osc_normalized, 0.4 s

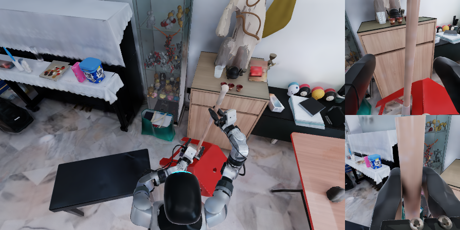R 403 -168 1193, 88 47 6, 47 -88 -1, 18. L 368 -114 942, 84 -55 -2, -55 -83 -9, 68. Camera -123 20 1797, 64 0 -77, 0 -100 0

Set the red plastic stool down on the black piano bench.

[0.000, 0.000, 0.000, 0.000, 0.000, 0.000, 1.00, 0.173, -0.155, 0.032, 0.009, 0.004, 0.055, -0.52]
